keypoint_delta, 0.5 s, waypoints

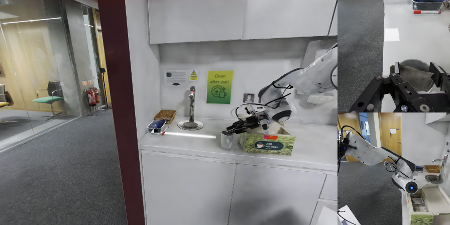R 347 415 890, -85 47 25, 28 -1 96, 53. Camera 535, -1 31 95, 100 2 0

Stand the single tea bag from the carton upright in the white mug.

R498501505511500536489501461
